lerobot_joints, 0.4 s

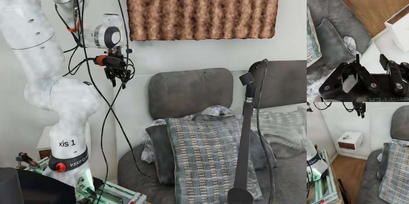R joints 7 -26 5 -150 5 137 6, 434 100 540, 18 7 -98, -6 100 6, 53. Camera -457 -546 830, 84 43 -33, 45 -89 0
{"j1.pos": 7.1, "j2.pos": -25.7, "j3.pos": 5.3, "j4.pos": -150.2, "j5.pos": 5.3, "j6.pos": 137.3, "j7.pos": 6.1, "grip.pos": 60}

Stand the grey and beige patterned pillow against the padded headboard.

{"j1.pos": 5.3, "j2.pos": -28.8, "j3.pos": 7.7, "j4.pos": -152.7, "j5.pos": 2.7, "j6.pos": 135.0, "j7.pos": 0.1, "grip.pos": 60}
